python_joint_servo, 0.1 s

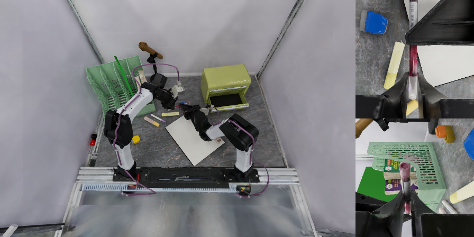R joints 42 110 42 62 22 90, 389 12 132, 93 35 -10, -8 -6 -99, 9. L joints -24 108 93 -48 29 37, 371 67 141, 16 -62 -77, -94 -34 8, 10. Camera -165 7 948, 49 3 -87, 1 -100 -3
right.servo_j([0.740, 1.919, 0.731, 1.087, 0.385, 1.570])
right.gripper.move(0.009)
left.servo_j([-0.419, 1.884, 1.626, -0.840, 0.514, 0.653])
left.gripper.move(0.010)

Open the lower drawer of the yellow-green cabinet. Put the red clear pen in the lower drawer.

right.servo_j([0.739, 1.918, 0.743, 1.086, 0.376, 1.569])
right.gripper.move(0.000)
left.servo_j([-0.419, 1.884, 1.628, -0.843, 0.518, 0.650])
left.gripper.move(0.000)
